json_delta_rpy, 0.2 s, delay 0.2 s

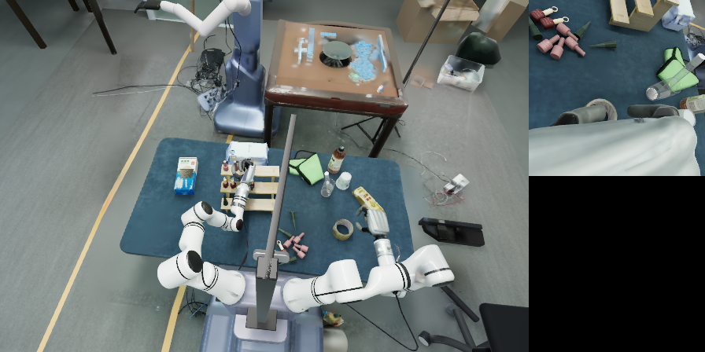R 340 -374 227, 36 55 -75, 92 -7 39, 26, tips -3 100 121, -12 126 142, -19 82 91, -37 86 78, -52 84 64. L 575 199 219, 60 80 -1, 78 -58 24, 13, tips -29 96 109, -25 112 151, -7 83 92, 3 93 75, 22 92 73. Camera -185 -1 1327, 54 4 -84, 10 -99 2

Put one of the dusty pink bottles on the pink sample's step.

{"right": {"grip": 0.30}, "left": {"grip": 0.28}}
